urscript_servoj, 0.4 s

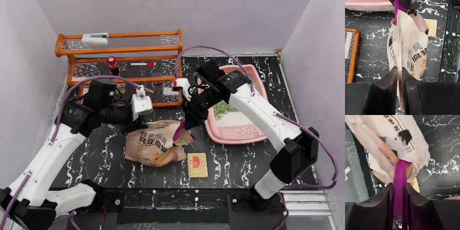R joints 34 93 90 -64 -41 -25, 225 -36 217, -12 69 -71, 90 -22 -36, 21. L joints -27 65 73 -55 39 38, 198 104 265, 19 -80 -56, -98 -18 -8, 7. Camera -166 10 934, 51 1 -86, 0 -100 -1
servoj([0.5907, 1.6243, 1.5684, -1.1195, -0.7147, -0.4288]) # right
rq_move(194) # right
servoj([-0.4736, 1.1283, 1.2704, -0.9538, 0.6780, 0.6700]) # left
rq_move(234) # left

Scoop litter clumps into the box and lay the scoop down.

servoj([0.5933, 1.6264, 1.5755, -1.1145, -0.7370, -0.4189]) # right
rq_move(255) # right
servoj([-0.4812, 1.1336, 1.2552, -0.9762, 0.6266, 0.6591]) # left
rq_move(255) # left
